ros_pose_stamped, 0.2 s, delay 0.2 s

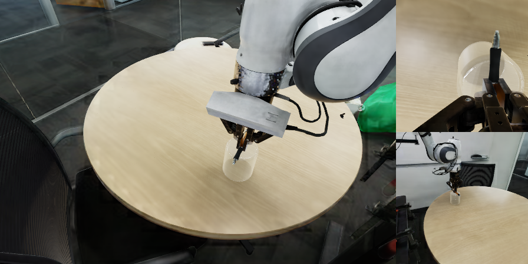R 547 164 105, 0 0 -100, 100 9 0, 11. Camera 445 538 512, 37 -61 -70, -85 -53 1
pose: {position: {x: 0.5472, y: 0.1642, z: 0.1052}, orientation: {x: -0.674, y: -0.739, z: -0.002, w: 0.001}}
gripper: {position: 0.0109}

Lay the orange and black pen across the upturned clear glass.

pose: {position: {x: 0.5449, y: 0.1638, z: 0.1089}, orientation: {x: -0.674, y: -0.739, z: -0.002, w: 0.001}}
gripper: {position: 0.0411}
